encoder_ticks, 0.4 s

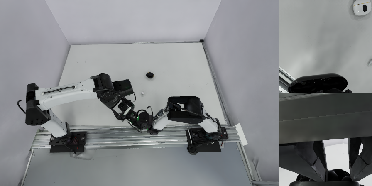R joints 85 129 56 83 34 -14, 143 114 169, 63 76 15, 75 -65 13, 68. L joints -71 96 87 -78 -22 -118, 164 122 193, 39 7 -92, 68 -70 23, 25. Camera -197 -12 876, 49 0 -87, -3 -100 -2
3012,3512,2688,2996,2435,1889,68,1239,3142,3042,1165,1793,708,25

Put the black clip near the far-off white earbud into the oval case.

3010,3512,2688,2995,2435,1888,57,1240,3143,3044,1164,1798,709,40
